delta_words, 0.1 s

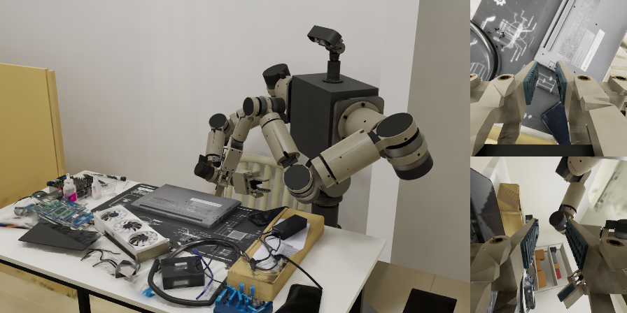R 105 739 1730, 52 -25 -81, -16 -97 20, 31. L -51 691 1586, -31 93 21, 3 -21 98, 21. Camera 831, 0 34 94, 100 0 0

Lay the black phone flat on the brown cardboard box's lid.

R right 25 down 54 away 17 tipaway 7 ccw 8 tipleft 7 open 1 L right 0 close 1
